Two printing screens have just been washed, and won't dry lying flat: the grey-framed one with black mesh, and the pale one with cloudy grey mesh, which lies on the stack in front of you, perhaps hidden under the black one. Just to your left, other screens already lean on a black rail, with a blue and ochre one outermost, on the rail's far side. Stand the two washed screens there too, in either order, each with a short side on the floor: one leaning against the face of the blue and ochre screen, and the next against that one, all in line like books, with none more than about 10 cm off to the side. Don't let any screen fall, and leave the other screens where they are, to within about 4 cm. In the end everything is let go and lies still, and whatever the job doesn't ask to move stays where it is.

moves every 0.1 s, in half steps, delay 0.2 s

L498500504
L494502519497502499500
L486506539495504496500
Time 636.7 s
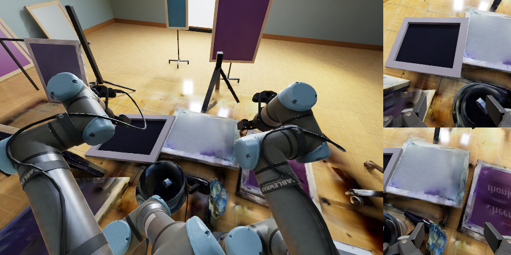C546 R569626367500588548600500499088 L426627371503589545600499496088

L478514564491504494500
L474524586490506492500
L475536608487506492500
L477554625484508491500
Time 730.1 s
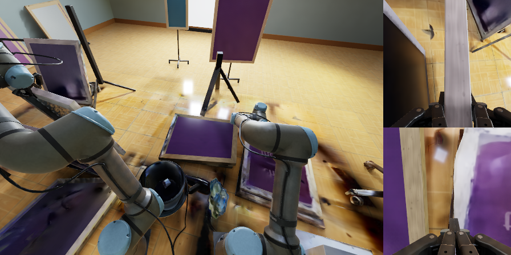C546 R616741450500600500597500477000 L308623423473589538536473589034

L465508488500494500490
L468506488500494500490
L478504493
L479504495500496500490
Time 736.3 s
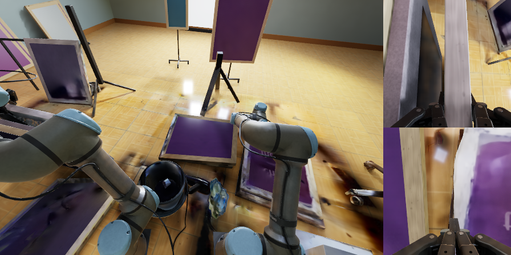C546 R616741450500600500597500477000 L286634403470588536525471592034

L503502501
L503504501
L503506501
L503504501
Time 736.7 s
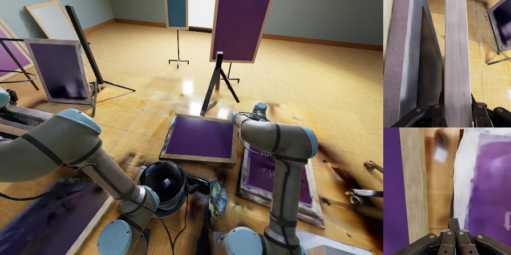C546 R616741450500600500597500477000 L286634403470588536525471592034

L503502501
hold
hold
hold
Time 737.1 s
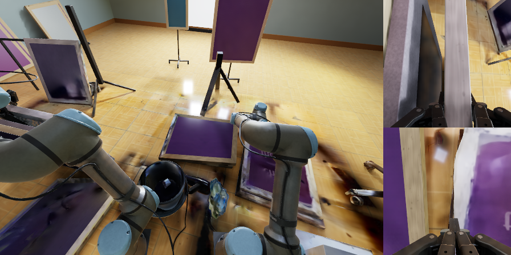C546 R616741450500600500597500477000 L286635403470588536525471592034

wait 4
L500500500499500498516
L500500500499500498516
L500500500500500500516
L500508500500500500509
L500506500
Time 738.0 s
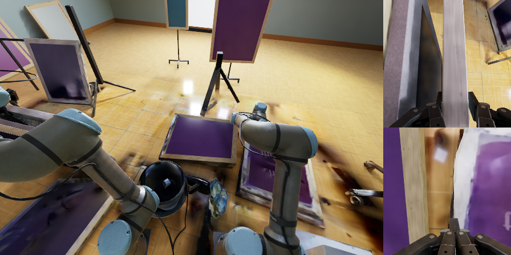C546 R616741450500600500597500477000 L286634403470588536525471592051

hold
hold
hold
hold
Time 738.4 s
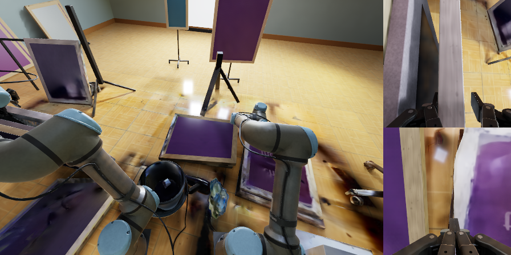C546 R616741450500600500597500477000 L286634403470588536525471592050

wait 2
L499494498
L498486494
L495482486
L494482480
L495482475
L495478475
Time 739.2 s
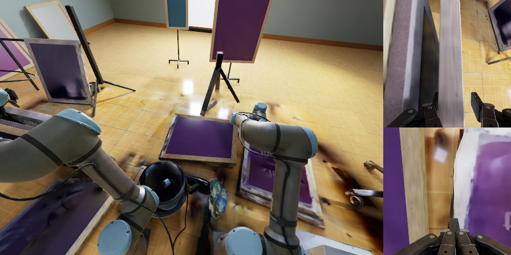C546 R616741450500600500597500477000 L285633401470589536525471592050

L496478473
L495478475
L496472481
L498468487
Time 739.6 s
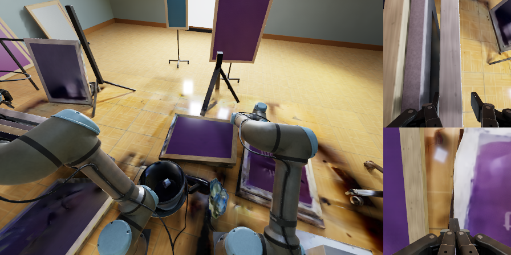C546 R616741450500600500597500477000 L284630396470589536525471592050

L501464497
L503460501
L502460506
L502468506
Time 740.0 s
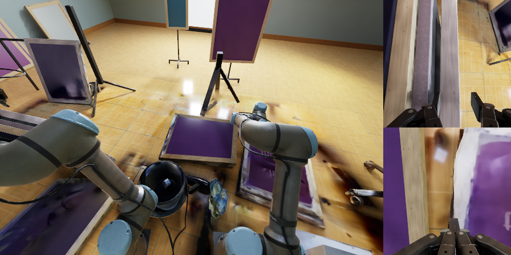C546 R616741450500600500597500477000 L284625395470588536525471592050

L502472506
L503474508
L504472512
L503472515
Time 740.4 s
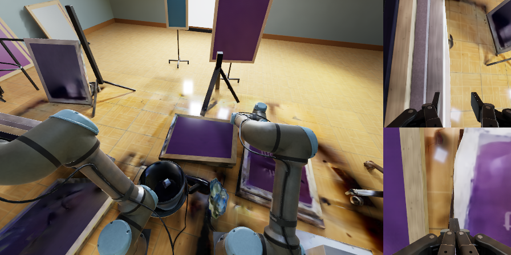C546 R616741450500600500597500477000 L284619396470588536525471592050

L505470514
L505472514
L504474512
L503486508
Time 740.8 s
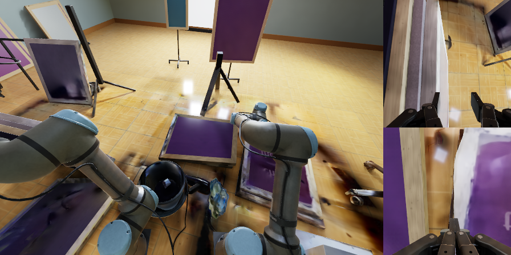C546 R616741450500600500597500477000 L285614399470588536525471592050

L501494502
hold
hold
hold
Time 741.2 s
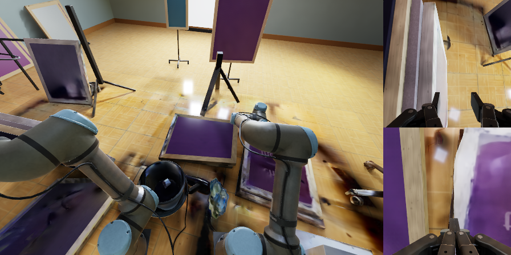C546 R616741450500600500597500477000 L285612400470588536525471592050

hold
hold
hold
hold
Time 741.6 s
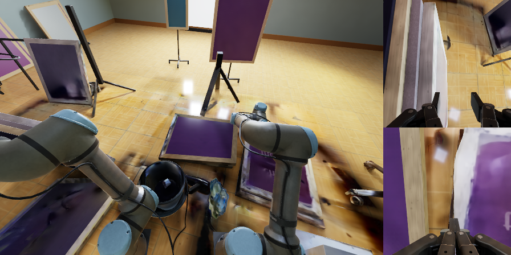C546 R616741450500600500597500477000 L285612400470588536525471592050

hold
hold
hold
hold
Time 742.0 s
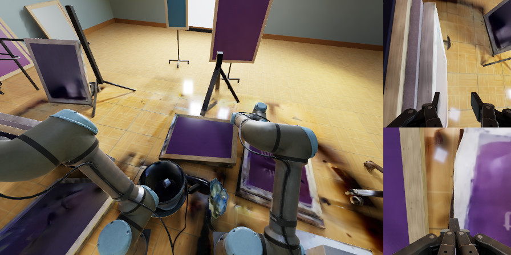C546 R616741450500600500597500477000 L285612400470588536525471592050

hold
hold
hold
hold
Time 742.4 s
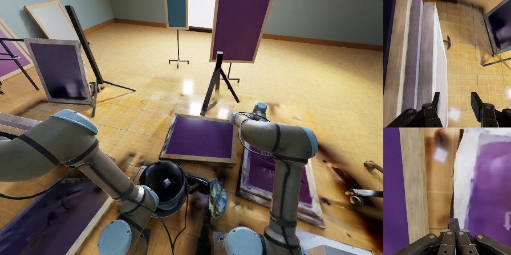C546 R616741450500600500597500477000 L285612400470588536525471592050

done
